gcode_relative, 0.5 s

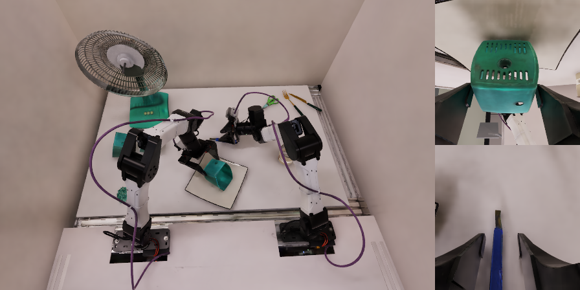R 447 -12 40, 19 94 -28, 98 -20 0, 40. L 264 49 87, -26 -34 -90, 79 -61 0, 78. Camera -210 42 964, 55 -3 -84, -5 -100 0

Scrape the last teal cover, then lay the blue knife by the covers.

T1 G91 G1 X0.4 Y-0.7 Z-12.0 A-0.1 B0.0 C-0.3 S40.1
T2 G91 G1 X0.8 Y-0.5 Z-0.1 A-0.2 B-0.3 C0.0 S54.7
